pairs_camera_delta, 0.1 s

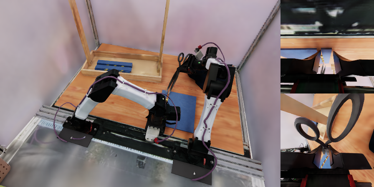R 254 -157 1028, -71 -18 68, 61 33 72, 25. L 95 156 907, 2 53 85, -96 -22 16, 48. Camera 810, 0 -64 -77

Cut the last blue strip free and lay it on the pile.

R: rotation rx=+0.1 ry=+0.1 rz=+0.0 grip=-25 | L: rotation rx=+0.0 ry=+0.0 rz=-0.1 grip=-28
